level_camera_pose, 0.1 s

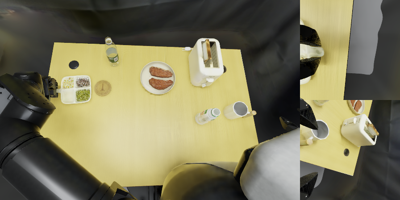R 644 622 137, -31 58 75, 92 -2 39, 92. L -456 836 284, -23 95 20, -7 -22 97, 24. Camera 866, 7 96 28, 100 -7 0
R661655284469558575592498539092 L386709321477595520493478597024

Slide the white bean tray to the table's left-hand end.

L385709324477595521497478597000
